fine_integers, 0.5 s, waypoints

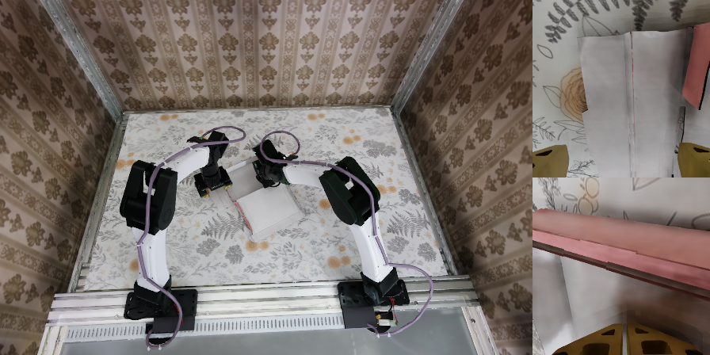R 438 9 14, 51 28 -81, -74 -34 -58, 0. L 356 166 31, 2 0 -100, 41 -91 1, 56. Camera -146 25 935, 52 -3 -86, -5 -100 1
43758,927,1367,-21757,13740,-4032,0,35609,16595,3112,30672,6577,274,5647

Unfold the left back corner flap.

42040,-347,-711,-22567,14161,-3749,0,33704,13026,2526,30752,6976,-102,5614
